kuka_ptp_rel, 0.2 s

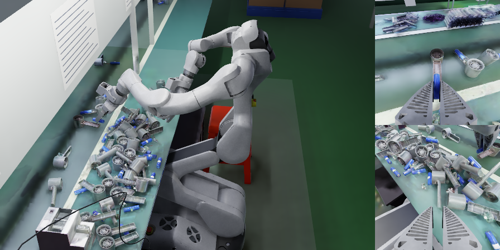R joints -89 -73 -7 -149 91 -62 -24, 109 -105 70, 39 41 -82, 72 -69 0, 25. L joints 20 16 73 -74 -104 40 54, 445 -50 76, 59 -15 -79, -25 -97 0, 16. Base. Camera -227 1626 1234, 11 -82 -56, -99 -13 0

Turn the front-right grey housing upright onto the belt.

R: PTP_REL {A1 3.30, A2 3.09, A3 -5.77, A4 1.42, A5 -3.87, A6 -0.78, A7 -0.14}
R: GRIP(24.4)
L: PTP_REL {A1 -1.49, A2 -4.17, A3 1.42, A4 7.98, A5 2.30, A6 -0.38, A7 -3.91}
L: GRIP(9.0)
